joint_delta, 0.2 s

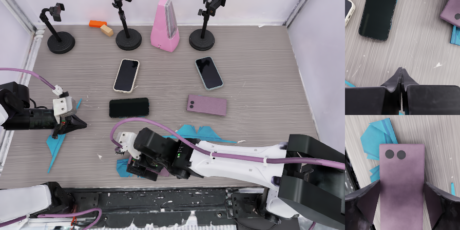R joints 67 99 51 -5 -5 -6, 135 60 35, 13 59 -80, 97 -24 -2, 72. L joints 19 83 46 -56 54 93, 237 266 90, 23 -77 -59, -96 -29 2, 0. Camera 15 -13 709, 38 -1 -92, 0 -100 1

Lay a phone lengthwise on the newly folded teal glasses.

R506496523523473474488
